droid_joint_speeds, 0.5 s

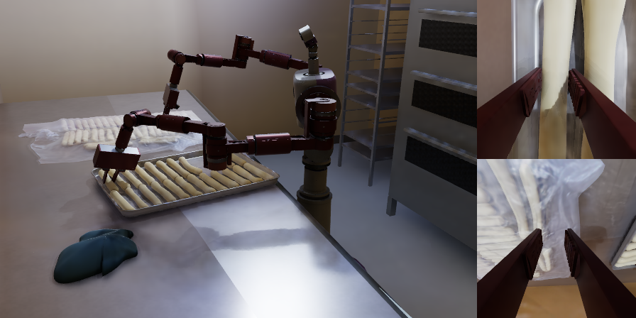R joints 16 73 2 -53 89 83 -162, 720 -218 147, 29 9 -95, -31 95 -1, 25. L joints -5 76 2 -41 -91 61 33, 841 280 27, 41 -19 -89, -81 -53 -26, 29. Base. Camera 186 2045 777, 7 -94 -34, -100 -8 0

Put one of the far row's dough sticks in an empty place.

[0.00, 0.00, 0.00, 0.00, 0.00, 0.00, 0.00, 0.74, -0.07, -0.01, -0.01, -0.03, -0.01, 0.07, -0.02, 0.69, 0.000, 0.000, 0.000]
